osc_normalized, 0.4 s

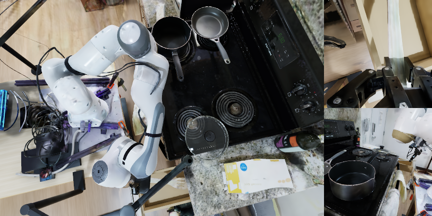R 187 -422 19, 30 -22 -93, -31 -94 13, 25. Camera 287 -370 961, 7 28 -96, 97 -25 0

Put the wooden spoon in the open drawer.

[0.225, -0.113, -0.195, 0.041, -0.132, 0.164, 1.00]
